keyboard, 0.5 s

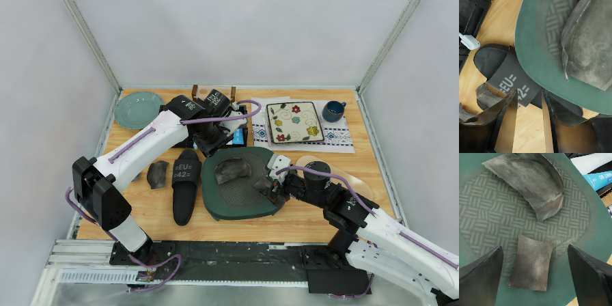R 101 670 298, -75 41 52, 49 -19 85, 63. L -71 658 399, 22 94 28, 55 12 -82, 26. Camera 856, -1 86 51, 100 1 0

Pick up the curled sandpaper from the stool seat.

R> d14 f22 s10 i1 e5 j7 L> d32 f11 s2 e6
